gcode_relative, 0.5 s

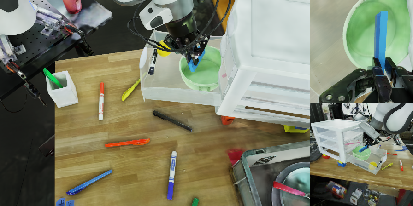R 621 239 162, 38 12 -92, 87 28 39, 10. Camera 860 -186 777, -32 35 -88, 73 68 1

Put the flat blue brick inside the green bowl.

G91 G1 X-0.1 Y0.3 Z-0.5 A0.2 B0.1 C0.2 S0.0
